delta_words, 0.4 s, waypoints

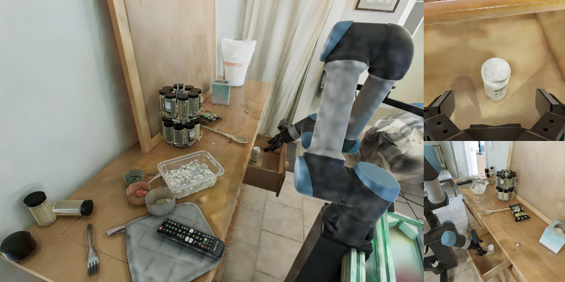R 339 612 936, -60 74 30, 44 0 90, 85. Camera 806, 3 54 84, 100 -6 0

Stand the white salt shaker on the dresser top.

R left 4 down 8 away 3 tipaway 0
